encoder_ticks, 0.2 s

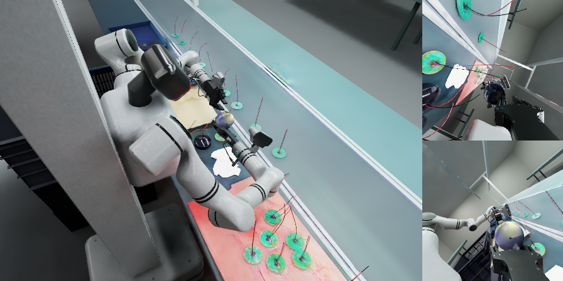R joints 24 106 -113 -61 -52 -72 115, 272 47 157, -5 99 -9, 71 -3 -70, 61. L joints -25 -99 80 45 61 104 -190, 306 99 217, 1 -100 -3, 41 -2 91, 25. Camera -69 -610 869, 29 62 -73, 91 -42 0
2325,3255,762,1354,1458,1226,3360,61,1762,925,2958,2558,2745,3236,-113,25

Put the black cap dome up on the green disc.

2429,3182,710,1316,1412,1275,3566,50,1773,1021,2950,2587,2768,3260,-92,30
